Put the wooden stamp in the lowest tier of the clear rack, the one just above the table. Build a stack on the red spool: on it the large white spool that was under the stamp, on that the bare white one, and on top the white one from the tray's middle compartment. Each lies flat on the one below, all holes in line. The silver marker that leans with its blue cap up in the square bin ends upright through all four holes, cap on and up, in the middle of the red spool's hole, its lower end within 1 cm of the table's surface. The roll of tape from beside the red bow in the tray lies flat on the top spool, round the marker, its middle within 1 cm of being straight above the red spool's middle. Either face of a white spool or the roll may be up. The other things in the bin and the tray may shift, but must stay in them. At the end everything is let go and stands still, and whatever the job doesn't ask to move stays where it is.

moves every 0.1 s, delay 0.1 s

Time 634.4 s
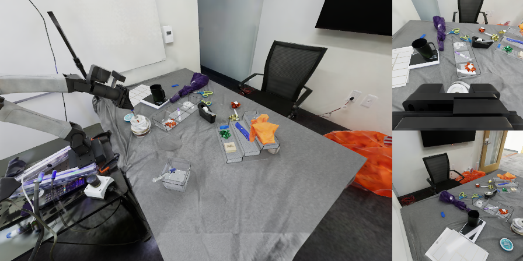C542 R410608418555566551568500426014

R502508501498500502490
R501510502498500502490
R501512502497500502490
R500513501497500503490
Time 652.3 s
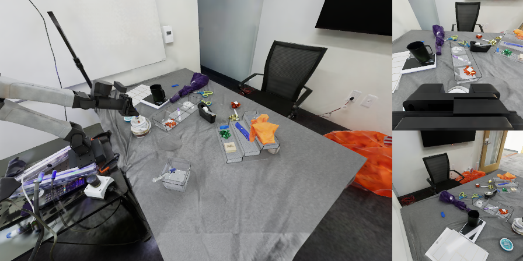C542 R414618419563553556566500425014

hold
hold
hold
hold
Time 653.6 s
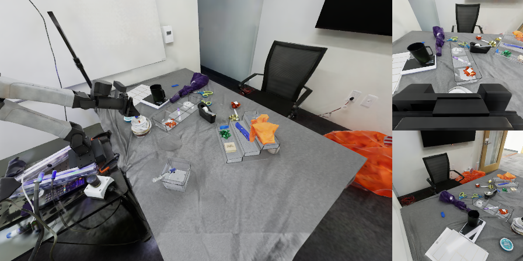C542 R414618420564552557566500425035

R501480501505500495500
R501478501506500494500
R501473501507500492500
R500472500507500492500
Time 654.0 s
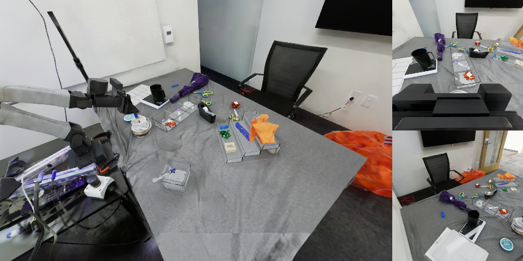C542 R414612420567545559566500425035

R499469499508500491500
R499468499508500491500
R498468497508500491500
R497468497508500491500
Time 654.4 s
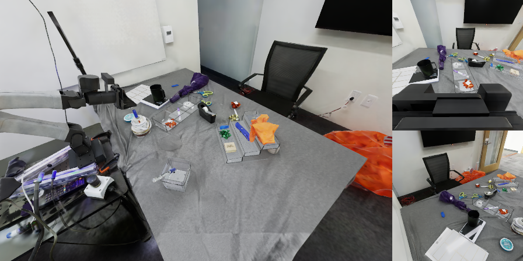C542 R414601420571531563566500425035

R497474497507500492500
R497481498505500495500
R499491498502500498500
R499496499
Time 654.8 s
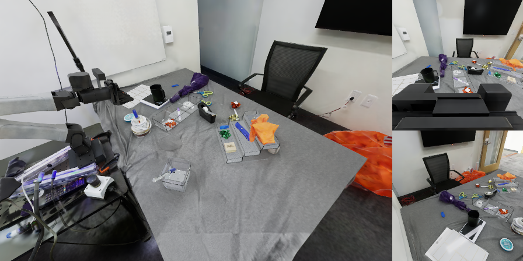C542 R414593419573520565566500425035

R500498500
R500498500
R500498499
R500498499
R500498500
R500497500
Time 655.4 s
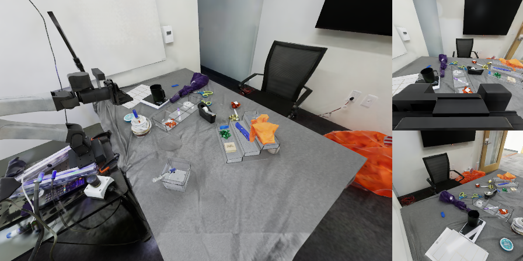C542 R413593419573521565566500425035

R500497500
R500497500
R500497501
R500497501
R501497500
R501497500
R500498500
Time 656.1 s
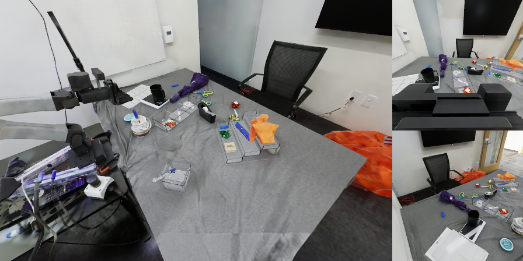C542 R413592419573520565566500425035

hold
hold
hold
hold
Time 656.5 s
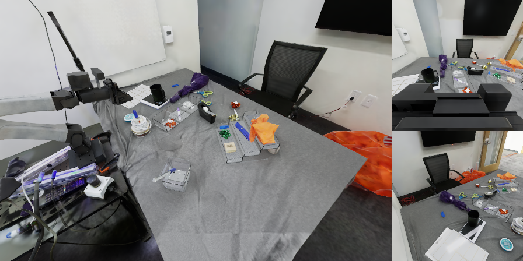C542 R413592419573520565566500425035

hold
hold
hold
hold
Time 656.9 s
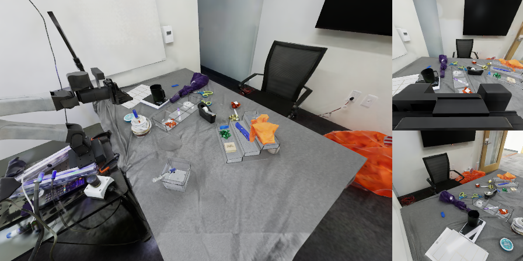C542 R413592419573520565566500425035

done
